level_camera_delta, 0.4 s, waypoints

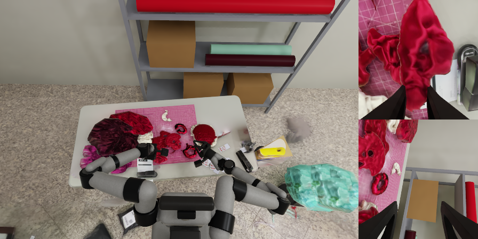R 102 1163 478, -74 19 65, -14 -98 12, 53. L -161 1264 435, 7 100 -3, -12 -2 -99, 23. Camera 1344, 0 87 49, 100 0 0

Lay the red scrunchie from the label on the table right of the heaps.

R501496502500500500501 L612457587492490491489
